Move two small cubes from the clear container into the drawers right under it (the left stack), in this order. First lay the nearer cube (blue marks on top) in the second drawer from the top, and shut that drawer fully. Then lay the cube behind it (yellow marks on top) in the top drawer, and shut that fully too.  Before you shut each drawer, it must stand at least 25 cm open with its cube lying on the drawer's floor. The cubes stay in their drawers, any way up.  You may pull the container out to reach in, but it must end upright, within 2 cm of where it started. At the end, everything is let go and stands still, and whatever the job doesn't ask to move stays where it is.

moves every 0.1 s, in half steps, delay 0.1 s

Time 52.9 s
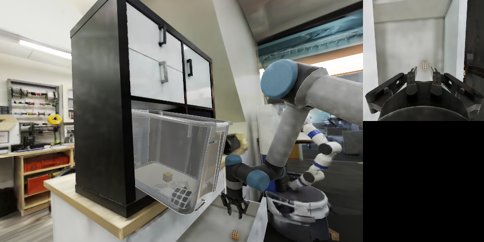C498 R565616446503598520579510440040

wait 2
R507496490501500503500
R515492483502500505500
R523486476504500506500
R526482473505500507500
R528480469505500507500
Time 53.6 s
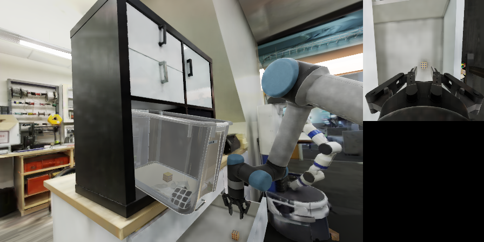C498 R566615445501598521579512440040

R530480470505500507500
R531478468505500507500
R527480471505500507500
R530482470505500507500
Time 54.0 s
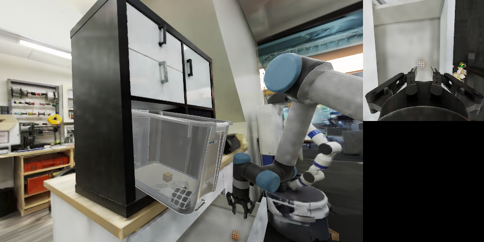C498 R570613441498597523579515440040

R530482470505500507500
R533486469504500506500
R534488470504500506500
R535492468505500504500
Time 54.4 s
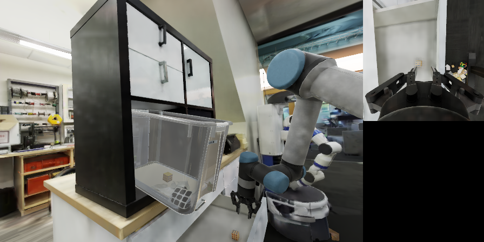C498 R573611437495597525578519441040

R534492470
R536496471503500504500
R536498471
R539500470503500504500
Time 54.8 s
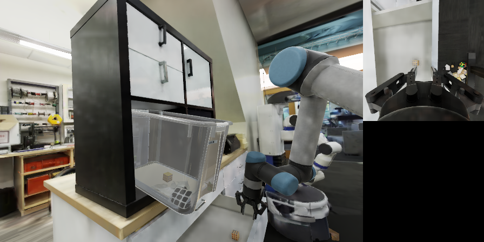C498 R578610434494596526578521441040

R539500470
R539500470
R539500470
R539502470501500503500
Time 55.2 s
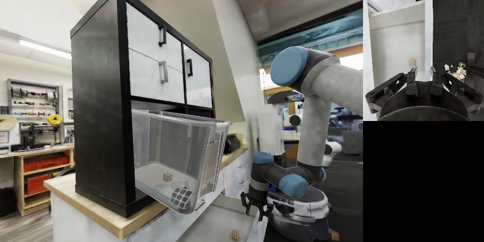C498 R582610430493596527578523441040

R535502473
R535502473503500504500
R535502473
R535506473
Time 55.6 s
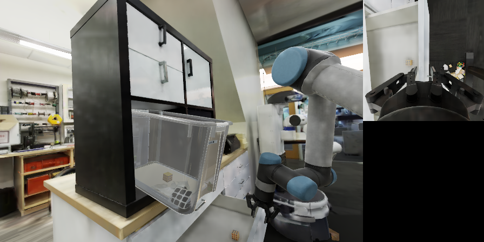C498 R587610427492596528577524441040

R535510473503500504500
R533520474
R532528475
R527536477501500503500
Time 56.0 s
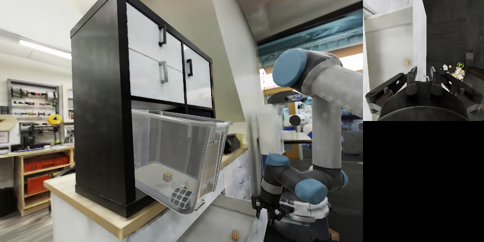C498 R591611424491595529577526442040

R522542482501500503500
R516548485
R511550487503500504500
R507554490
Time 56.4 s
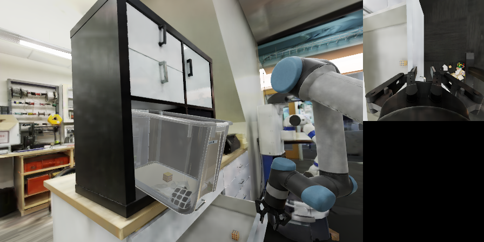C498 R593615422489595530577527442040

R506554492
R505556494501500503500
R505556494
R504556495501500503500
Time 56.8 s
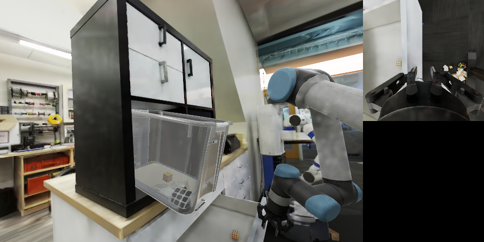C498 R594621421488594531576528442040

R504550495
R501548498501500503500
R497546501
R490540506
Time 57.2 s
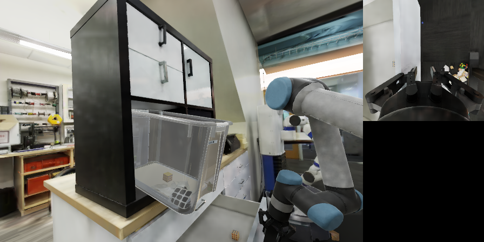C498 R594626421487594532576530442040

R484534510501500503500
R478528514
R472522516
R470518516
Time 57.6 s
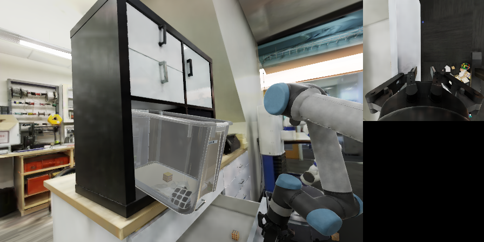C498 R593630423487594532576531442040

R469514518
R465512521501498503500
R463512522504498506500
R459510525505498507500
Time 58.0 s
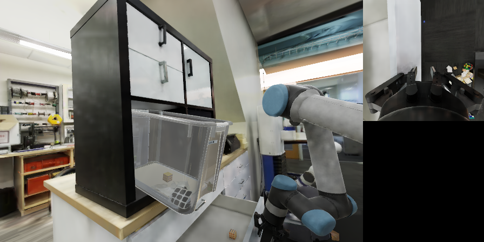C498 R590631425486593533576532443040

R458510526506500510500
R457510526506500510500
R457508526508500511500
R456508527508500511500
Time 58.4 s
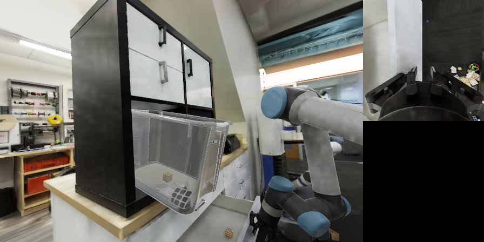C498 R585632429482592535575536444040

R460508523506500510500
R459508525506500510500
R459508525508500511500
R458508526507500512500
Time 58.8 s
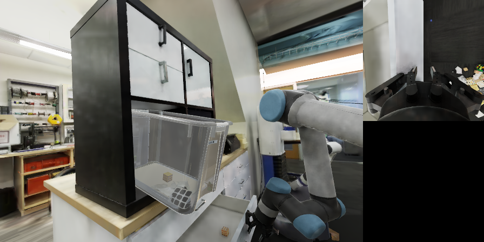C498 R581632432479590538573540445040

R456506527507498512500
R456506527507498512500
R458506526508498511500
R458506526508500511500
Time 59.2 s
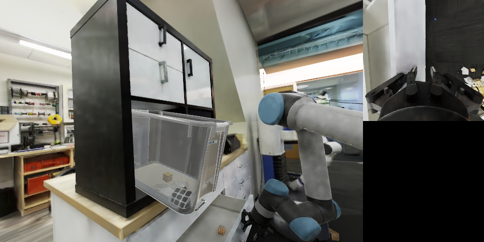C498 R576633435474588541571546446040

R458506526510500511500
R456506527509500513500
R456506527509500513500
R456506527509500513500
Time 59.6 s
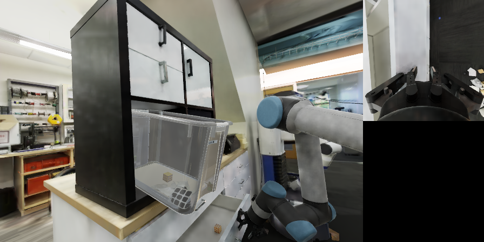C498 R572633439471585544569551448040

R457506526508500511500
R457506526508500511500
R457506526508500511500
R456506527507498512500
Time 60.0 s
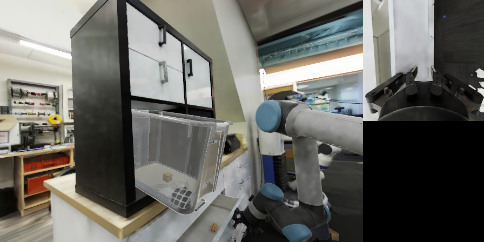C498 R567633442467582547566556450040

R456506527509498513500
R455506529509498513500
R455506529509500513500
R456506527509500513500
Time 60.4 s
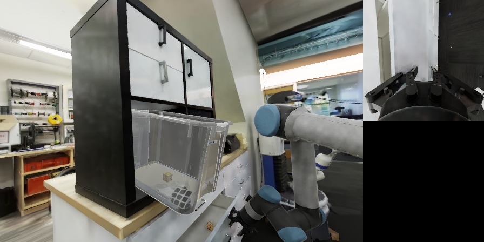C498 R562634446463578550563561452040

R459506525508500511500
R457506524508500511500
R457506524508500511500
R457506526508500511500
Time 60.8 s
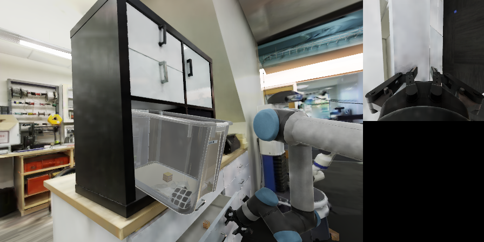C498 R558634450459574553560566454040

R456506527507500512500
R456506527509498513500
R456506527509498513500
R456506527509498513500
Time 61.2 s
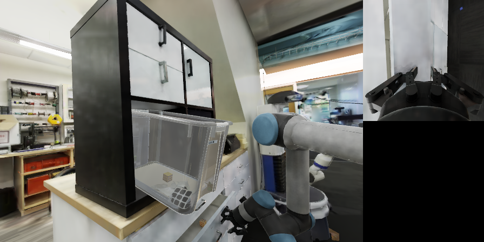C498 R553634453456571555557570457040

R457506524508500511500
R457506524508500511500
R457506524508500511500
R457506526508500511500
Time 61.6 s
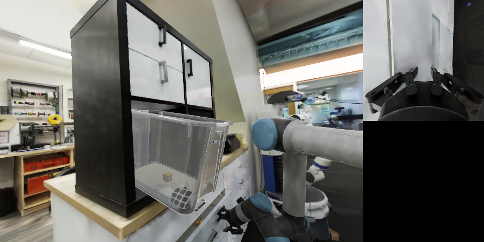C498 R549634456453567557554574459040

R457506524508500511500
R457504526506500510500
R457504526505500507500
R457504526
